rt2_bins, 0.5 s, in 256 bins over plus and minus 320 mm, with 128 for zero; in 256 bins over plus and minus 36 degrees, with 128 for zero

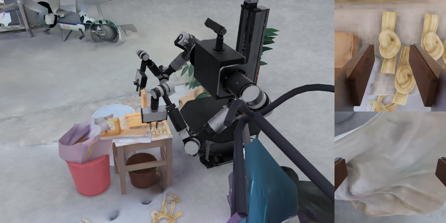R 403 -464 355, 23 2 -97, 0 -100 -3, 74. L 480 169 490, -4 -31 -95, -99 12 0, 29. Camera 868 1477 1529, -28 -78 -56, -94 34 0

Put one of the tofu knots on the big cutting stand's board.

0 128 128 128 128 128 128 0 128 124 130 128 128 128 152
